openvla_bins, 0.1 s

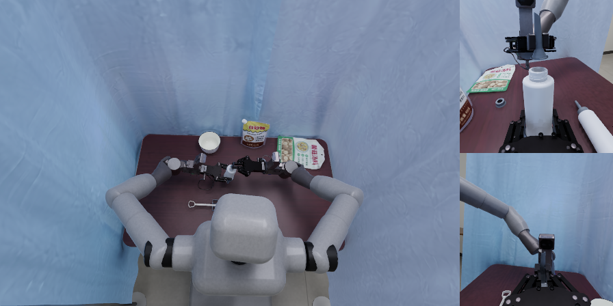R 20 53 1172, -96 -8 -28, -4 -92 40, 8. L -1 100 1279, 98 17 8, -12 90 -42, 43. Camera 1285, 2 -48 -88

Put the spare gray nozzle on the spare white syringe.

127 129 129 128 128 128 0 128 128 128 128 128 128 0
